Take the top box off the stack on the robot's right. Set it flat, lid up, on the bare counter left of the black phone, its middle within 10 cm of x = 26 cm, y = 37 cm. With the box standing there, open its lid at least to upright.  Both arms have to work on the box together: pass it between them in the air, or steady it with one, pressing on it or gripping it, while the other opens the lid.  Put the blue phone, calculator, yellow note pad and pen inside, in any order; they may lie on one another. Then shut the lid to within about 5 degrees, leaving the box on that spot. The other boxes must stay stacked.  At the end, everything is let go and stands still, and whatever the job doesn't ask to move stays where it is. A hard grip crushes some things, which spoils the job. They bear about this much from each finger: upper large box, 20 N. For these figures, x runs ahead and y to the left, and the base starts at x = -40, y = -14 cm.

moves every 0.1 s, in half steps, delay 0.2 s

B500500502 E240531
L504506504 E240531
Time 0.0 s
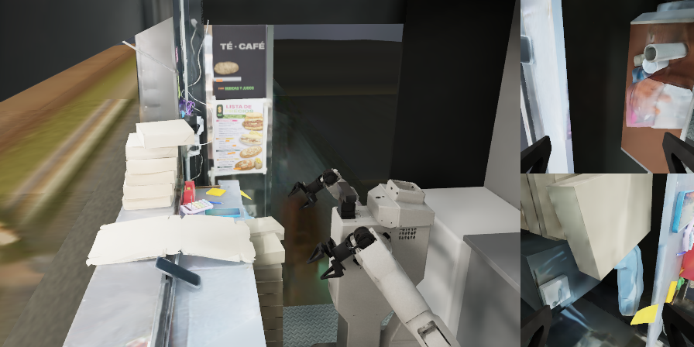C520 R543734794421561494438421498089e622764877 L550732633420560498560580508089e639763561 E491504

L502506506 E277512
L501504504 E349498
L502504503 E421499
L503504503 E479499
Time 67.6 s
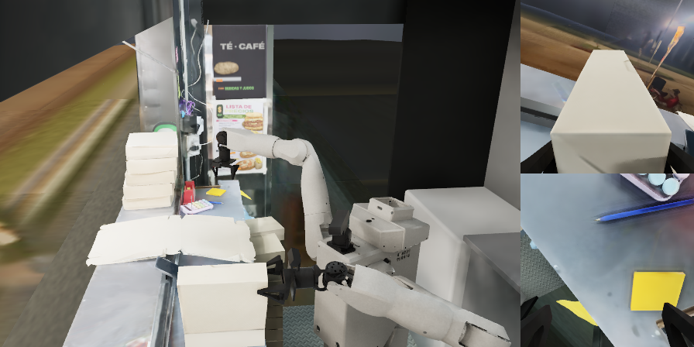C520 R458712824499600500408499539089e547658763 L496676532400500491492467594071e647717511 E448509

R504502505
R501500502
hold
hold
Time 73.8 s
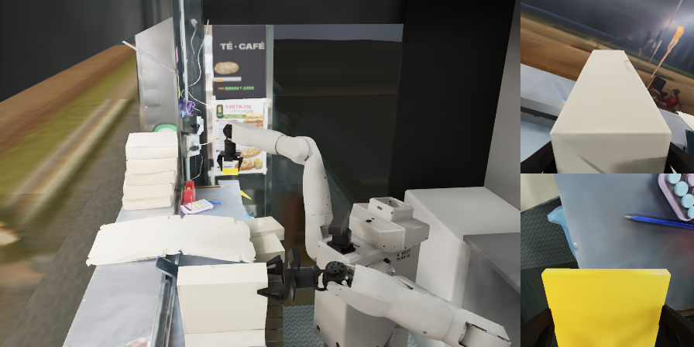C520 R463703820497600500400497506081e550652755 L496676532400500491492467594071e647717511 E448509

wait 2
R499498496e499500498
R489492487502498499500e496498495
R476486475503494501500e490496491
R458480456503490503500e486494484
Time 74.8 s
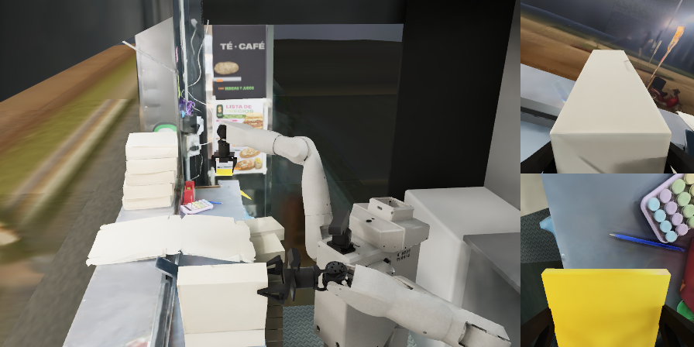C520 R451698806497600503400497493081e546651750 L496676533400500491492467594071e647717511 E448509

R418466383508478504500e467488457
R417466369510476503500e465488453
R415468350510472503500e464490449
R416474337510472503500e461492446
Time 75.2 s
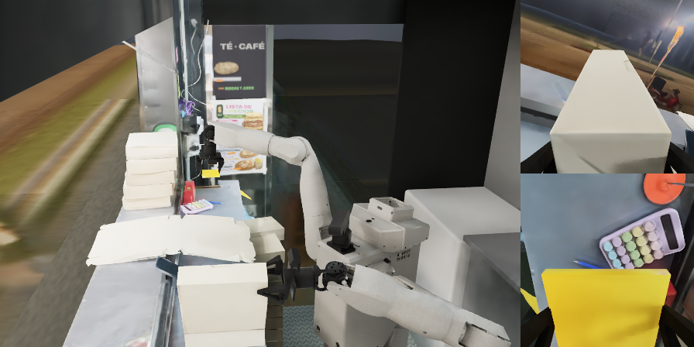C520 R437692784495600507403496477081e540649743 L496676533400500491492467594071e647717511 E448509

R422480324509470501500e459492443
R428486313509468501500e458494439
R437494302509466501500e459496434
R448502291509466501500e460498432
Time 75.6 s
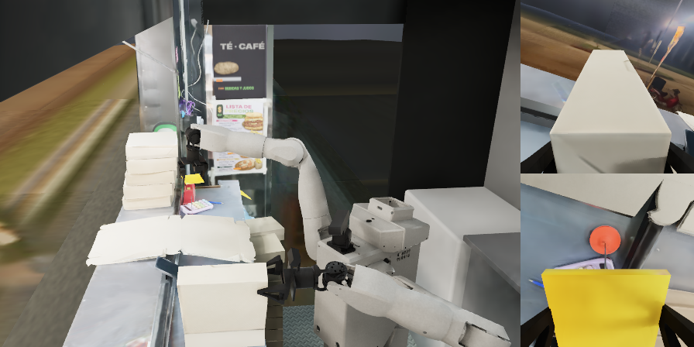C520 R421688748491599511411497455081e532648732 L496676533400500491492467594071e647717511 E448509

R460508282506464500500e459502430
R474518279506464498500e459504430
R486526279506464498500e459508430
R501532280503464497500e461510429
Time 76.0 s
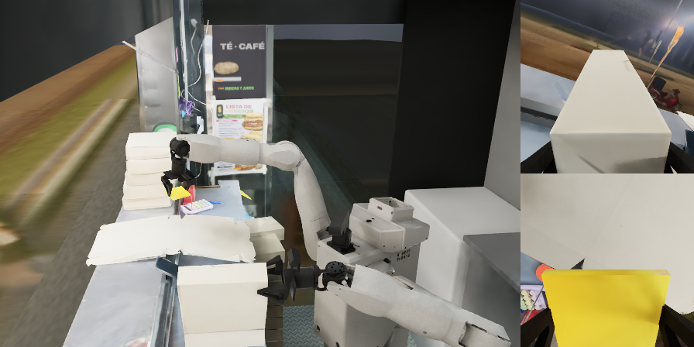C520 R413688703488598512426499433081e524648719 L496676533400500491492467594071e647717511 E448509

R517536280502464495500e465512428
R529538286502464495500e465514428
R542542292502464495500e468516431
R555546304500466494500e471518434
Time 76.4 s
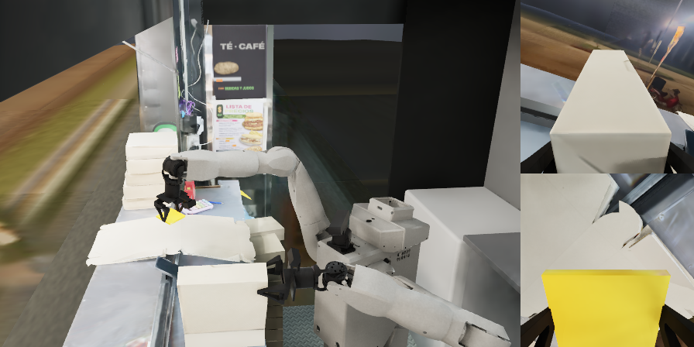C520 R416695657487599510448502415081e517650705 L496676533400500491492467594071e647717511 E448509

R566546316498466494500e474520437
R573544330500468494500e477520438
R580542342499470492500e478522440
R583540356497472491500e481522443
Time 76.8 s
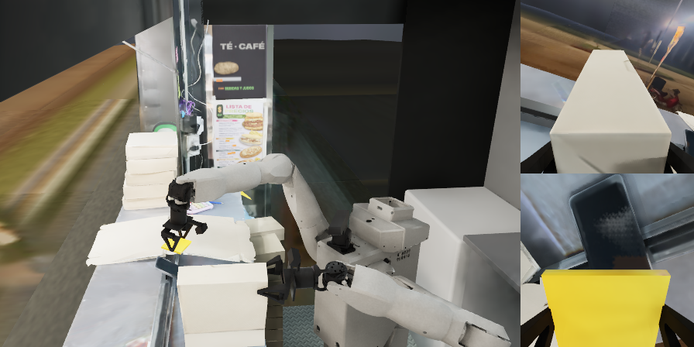C520 R430703618489599507471503404081e512654692 L496676533400500491492467594071e647717511 E448509

R584536371497474491500e483522449
R583532386497476493500e485522454
R578526401497478493500e487520460
R573522415495482493500e489518466
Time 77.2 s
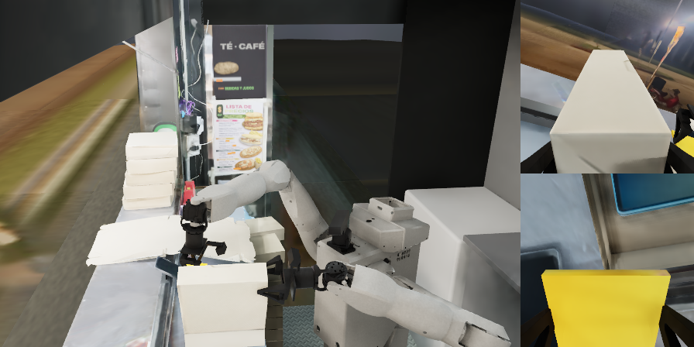C520 R449709591494600503492502400081e509658681 L496676533400500491492467594071e647717511 E448509

R565518429495484493500e491516471
R556514445498486494500e493514475
R546512457498490494500e495512481
R531508469497494497500e495508487
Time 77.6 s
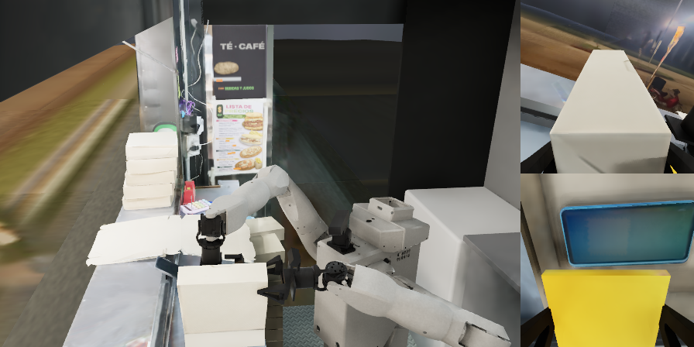C520 R463713575499600500505500400081e507661675 L496676533400500491492467594071e647717511 E448509

R519502482e497504493
R506500493e499502498
hold
hold
